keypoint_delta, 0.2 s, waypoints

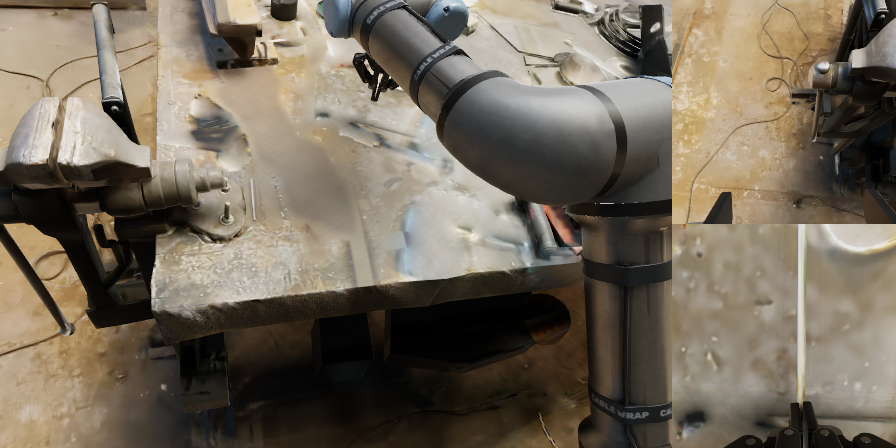R 183 647 827, -1 100 3, 98 1 -18, 6. L -454 337 169, -16 88 45, 95 0 33, 88. Camera 712, 12 80 58, 99 -15 0

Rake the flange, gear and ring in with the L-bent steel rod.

R550513558506500496496499509
